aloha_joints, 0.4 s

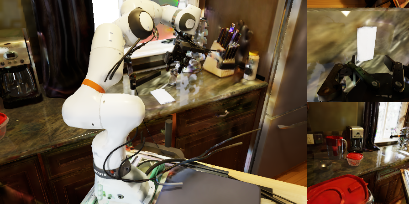R joints -72 44 -40 -70 37 89 -66, 671 -32 145, -22 23 -95, -66 68 31, 70. Camera -615 -390 708, 82 30 -49, 34 -94 0
[-1.249, 0.774, -0.705, -1.224, 0.653, 1.548, -1.151, 0.83]

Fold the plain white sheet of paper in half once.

[-1.241, 0.771, -0.706, -1.257, 0.632, 1.576, -1.156, 0.82]
